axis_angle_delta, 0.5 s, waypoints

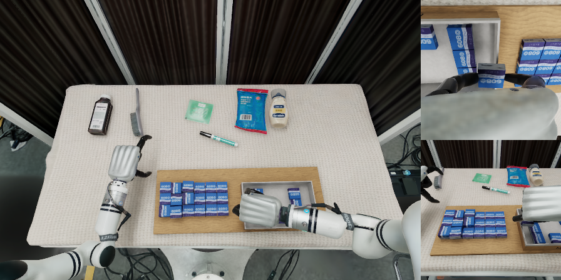R 325 -120 85, 27 7 -96, -4 100 7, 33, tips -3 97 119, -14 128 140, -19 78 87, -34 80 74, -52 78 70. L 480 196 90, 41 -56 -72, 85 -4 52, 105, tips 9 67 142, 20 161 140, 24 79 86, 38 78 74, 53 77 64. Camera 198 -2 873, 40 0 -92, 1 -100 0

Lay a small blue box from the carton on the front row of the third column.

right position: -1.5 15.2 -0.6; rotation: 0.98 0.18 -0.04 5.3; gripper: 1.0; thumb: 0.0 0.0 0.0
left gripper: 10.5; thumb: 0.0 0.0 0.0; little: 0.0 0.0 0.0
